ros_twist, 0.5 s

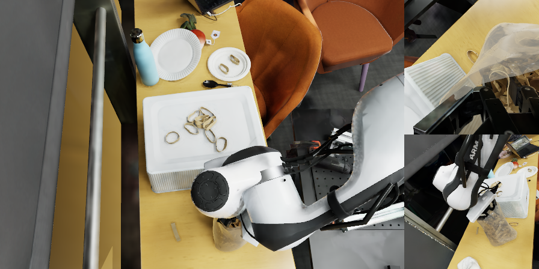R 560 131 176, -26 -20 -94, 46 83 -30, 27. Camera 656 355 1009, 2 -45 -89, -100 -4 0

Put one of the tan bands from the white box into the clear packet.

twist: {linear: {x: 0.001, y: 0.000, z: 0.001}, angular: {x: 0.00, y: 0.00, z: 0.00}}
gripper: {position: 0.000}
